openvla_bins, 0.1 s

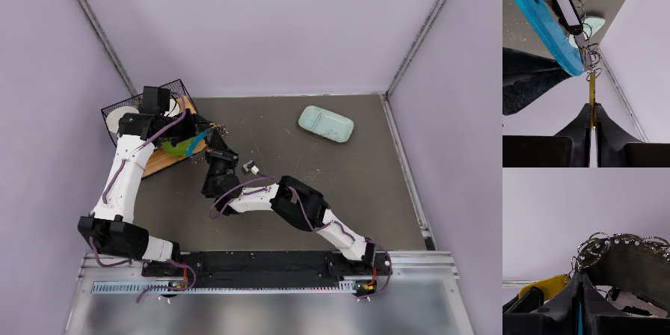R -107 -105 867, 23 -90 37, -15 34 93, 2. L -131 -125 824, 44 -8 90, -27 -96 4, 4. Camera 960, -3 -49 -87

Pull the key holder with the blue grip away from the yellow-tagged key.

129 132 137 124 135 126 0 128 132 138 124 136 125 0
